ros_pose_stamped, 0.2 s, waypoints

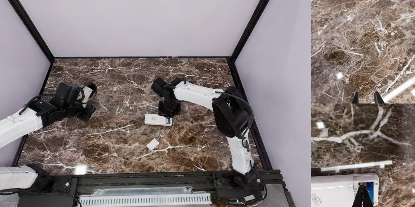R 308 -121 31, 2 1 -100, -12 -99 -2, 0. L 294 226 136, 50 -29 -81, -50 -87 0, 21. Camera -114 -30 838, 52 -3 -85, -3 -100 2
right_pose: {position: {x: 0.3078, y: -0.1215, z: 0.0315}, orientation: {x: -0.998, y: 0.058, z: -0.011, w: 0.007}}
right_gripper: {position: 0.0000}
left_pose: {position: {x: 0.2940, y: 0.2264, z: 0.1359}, orientation: {x: 0.920, y: -0.245, z: 0.294, w: 0.078}}
left_gripper: {position: 0.0207}

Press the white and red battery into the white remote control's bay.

right_pose: {position: {x: 0.3089, y: -0.1216, z: 0.0047}, orientation: {x: -0.998, y: 0.058, z: -0.011, w: 0.007}}
left_pose: {position: {x: 0.2942, y: 0.2265, z: 0.1361}, orientation: {x: 0.920, y: -0.246, z: 0.295, w: 0.078}}
left_gripper: {position: 0.0200}
